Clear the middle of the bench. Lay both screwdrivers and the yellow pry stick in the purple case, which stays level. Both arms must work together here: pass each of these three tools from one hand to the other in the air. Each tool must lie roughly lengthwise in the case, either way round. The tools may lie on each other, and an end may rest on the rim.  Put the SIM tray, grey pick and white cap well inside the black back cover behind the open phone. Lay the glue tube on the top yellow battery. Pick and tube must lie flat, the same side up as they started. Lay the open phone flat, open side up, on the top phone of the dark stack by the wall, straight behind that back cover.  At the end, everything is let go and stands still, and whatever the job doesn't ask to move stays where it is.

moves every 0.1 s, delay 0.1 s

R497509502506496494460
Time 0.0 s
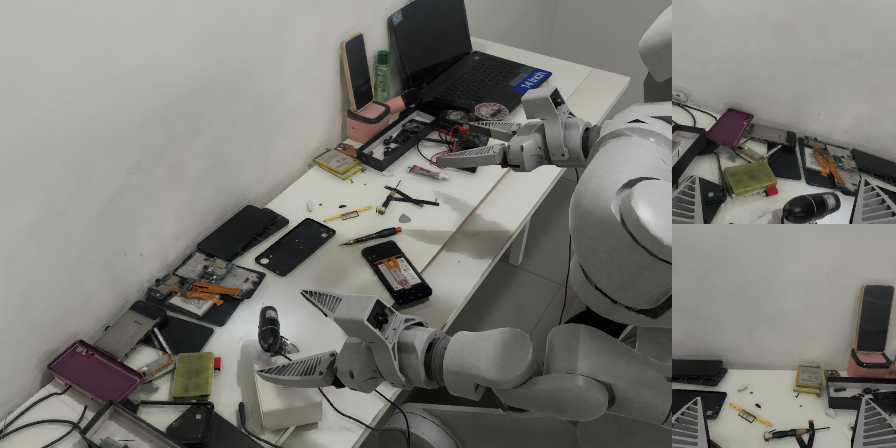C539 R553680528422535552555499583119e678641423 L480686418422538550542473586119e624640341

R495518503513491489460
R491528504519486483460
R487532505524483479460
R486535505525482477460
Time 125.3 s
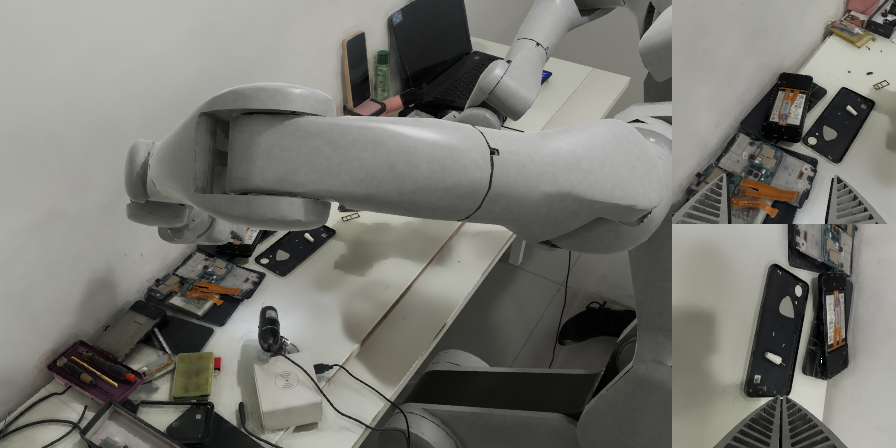C539 R502711521435572526434430528000e613622544 L450689473502577564600500497079e490567368

R501494511e531545486
R501495510e534550483
R504498508e537555479
R505497510e540559474
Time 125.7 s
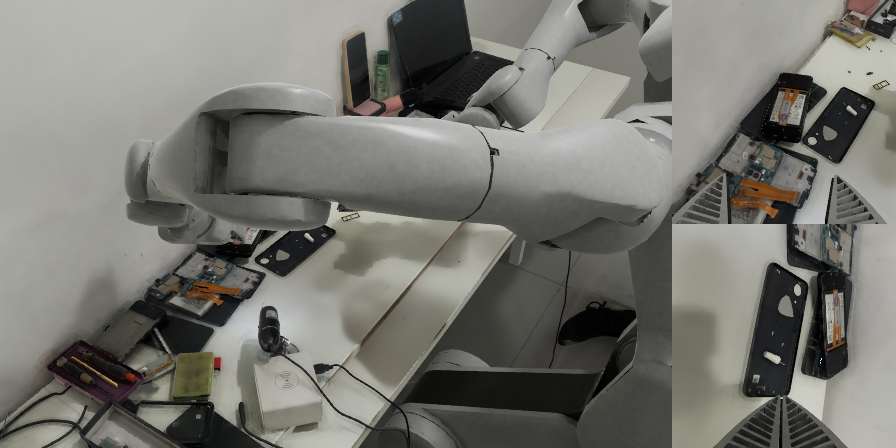C539 R500711520434571525434430527000e617630542 L450689473502577564600500497079e490567368

R507497513501503500500e543563470
R510497515502504499500e545566465
R512497517502504499500e547569460
R515498521503505498500e548572454
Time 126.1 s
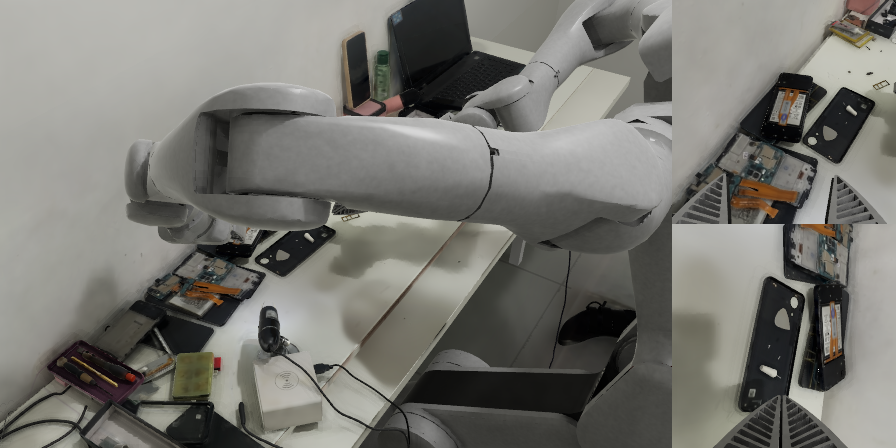C539 R497710517433570523435429528000e621639539 L450689473502577564600500497079e490567368

R519499525504506498500e550574449
R523500528504506497500e550575443
R527502531505507496500e550575437
R532505536506508495500e550574432
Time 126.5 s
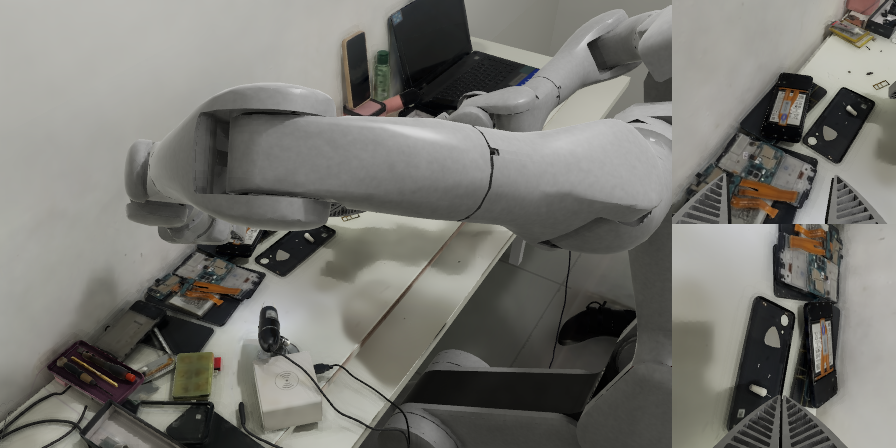C539 R493708513430569519436428527000e625649533 L450689473502577564600500497079e490567368

R536507541506509494500e547566436
R540510546507510493500e544554444
R544513549507511493500e540542453
R544515549507511492500e535530464
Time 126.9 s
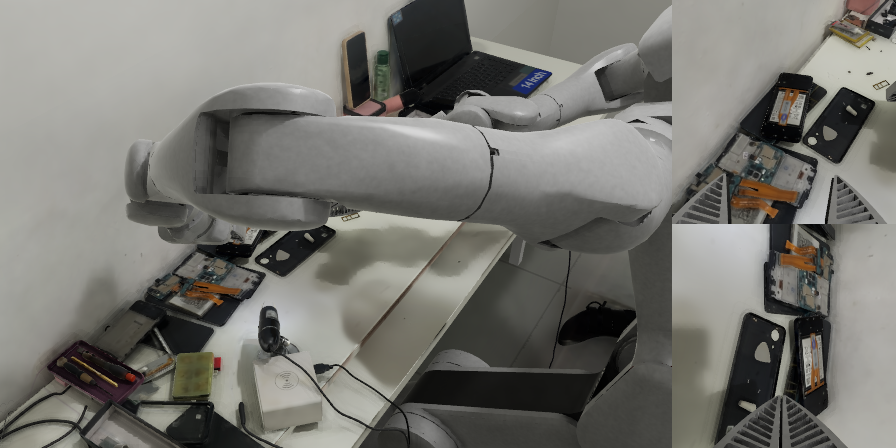C539 R492706512429568518437427526000e629659525 L450689473502577564600500497079e490567368

R541515544506511493500e528519474
R534511535505509494500
R525503530504507496500
R519496532505507498500
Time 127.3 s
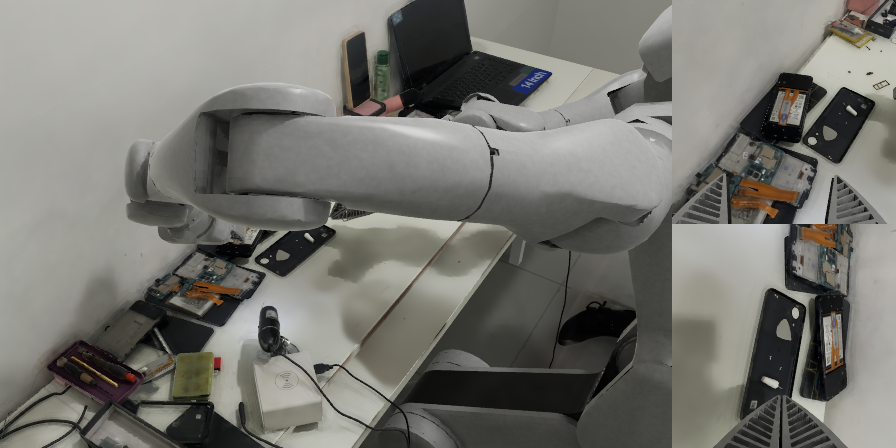C539 R497711515433571521434430528000e634665518 L450689473502577564600500497079e490567368

R519495533505507498500
R519495533505507498500
R519496533505507498500
R514496524504505499500
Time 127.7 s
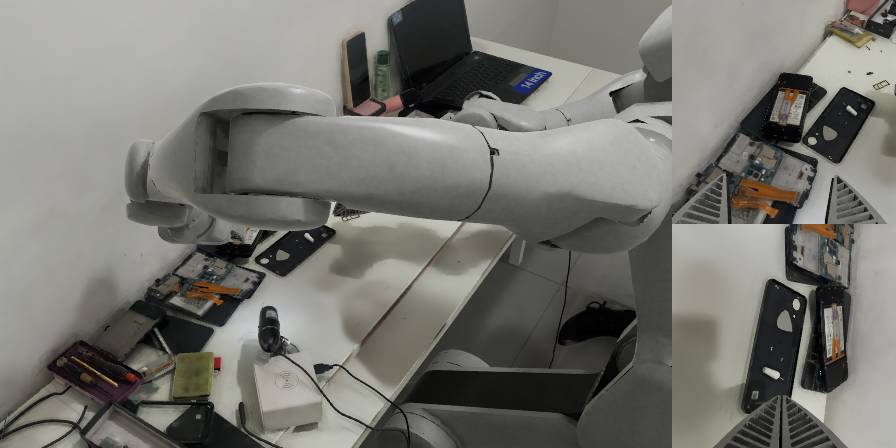C539 R500711519434572524434430529000e635665518 L450689473502577564600500497079e490567368

R508495517503503500500
R504495511503502500500
R502497506
R500498503
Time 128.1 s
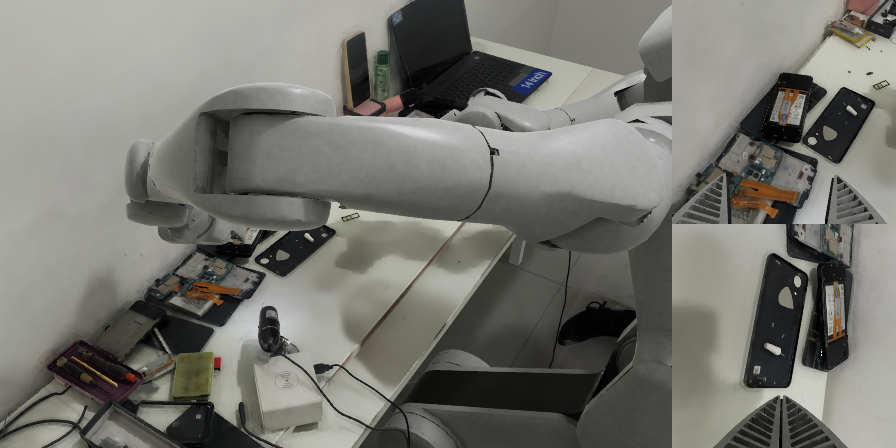C539 R502710523436571528435430529000e636665518 L450689473502577564600501497079e490567368

R499497502
R499498502
R499498502
hold
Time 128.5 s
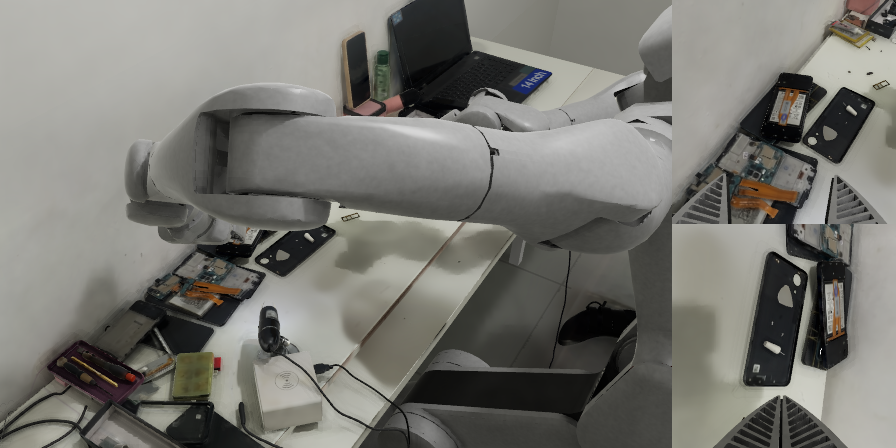C539 R502710523435571528435429528000e638665517 L450689473502577564600501497079e490567368

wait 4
R506508511502504503500
R511517522503507507500
R520529528504509508500
R526535530504510507500
R524532523503509505500
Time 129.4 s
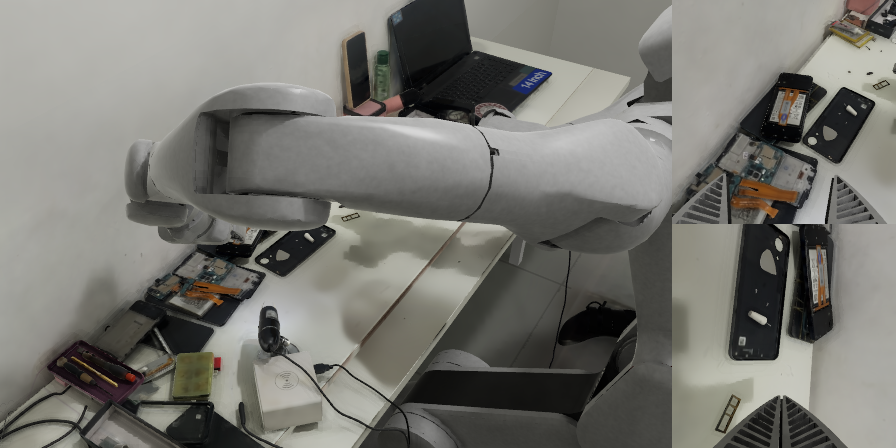C539 R505715535430559541449419530000e645666512 L450689473502577564600501497079e490567368

R518526515502507503500
R510516506500503501500
R506509500
R503504498e503502495
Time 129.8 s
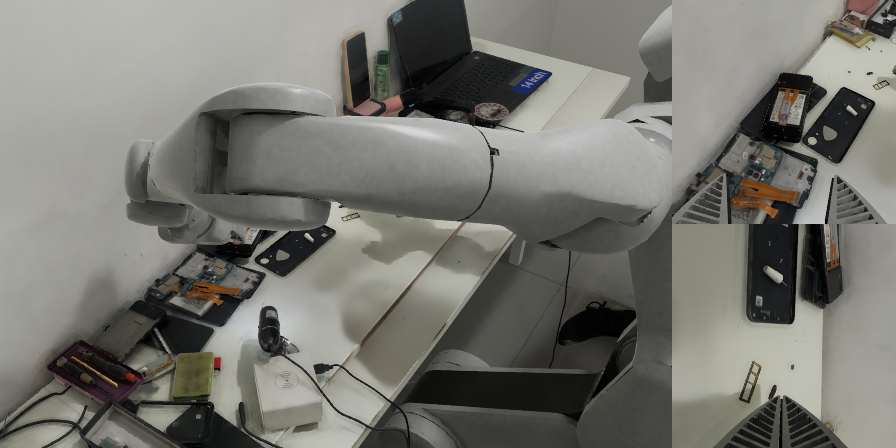C539 R510720540431556546453417531000e650668508 L450689473502577564600501497079e490567368

R502504498
R502505496
R502504497
R501503498
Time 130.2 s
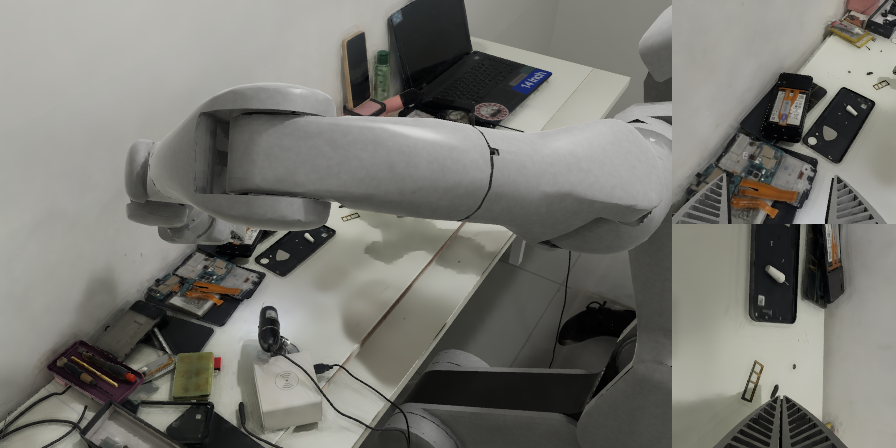C539 R510721540431556546453417531000e651668507 L450689473502577564600501497079e490567368

R501502499
hold
hold
hold
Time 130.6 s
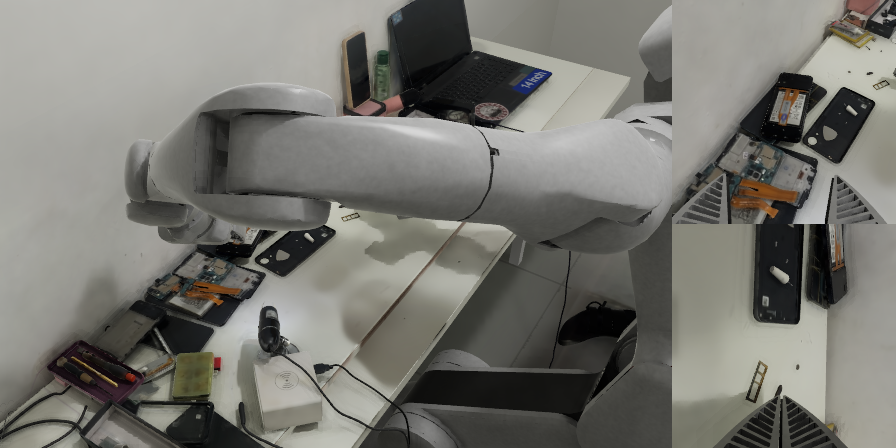C539 R510721539431557545453418531000e650669506 L450689473502577564600501497079e490567368

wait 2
R490507503
R480515505
R481515504
R488511503
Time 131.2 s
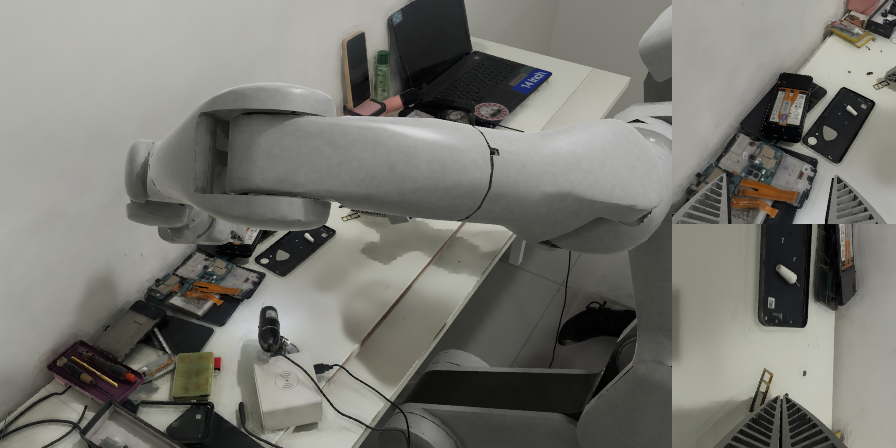C539 R506726541432557546453418531000e648671505 L450689473502577564600501497079e490567368

R494509500
R497507499
R498505499
R499505499
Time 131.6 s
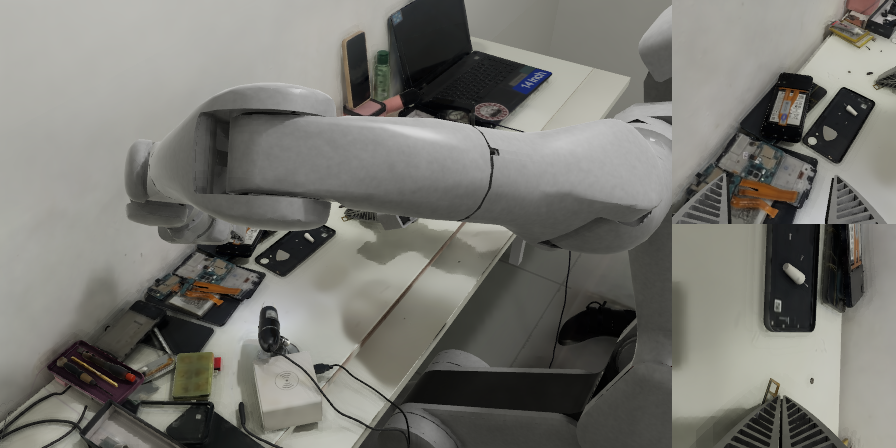C539 R504729541431557546453418531000e646672504 L450689473502577564600501497079e490567368

R499503499
R500502498
R500502498
R500502498
R500502498
R500502498
R500502498
R501502499
R501502499
R505502496
R509502494
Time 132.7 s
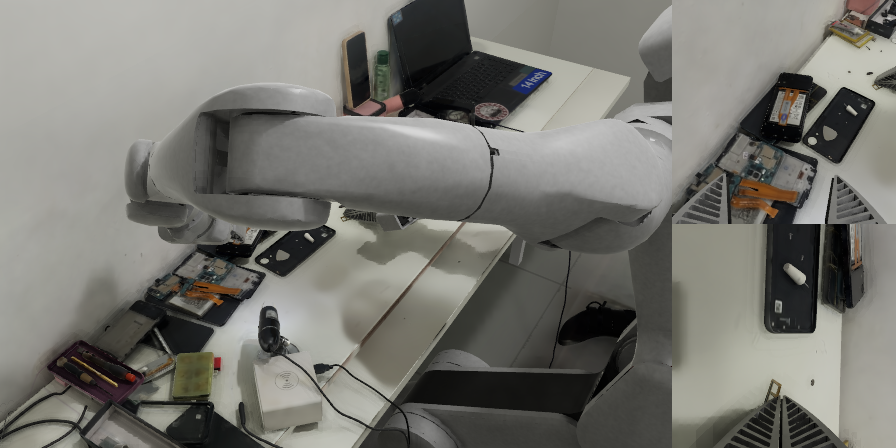C539 R504730541431556546453417531000e647672503 L450689473502577564600501497079e490567368

R516502492
R520502491
R522502491
R522502492
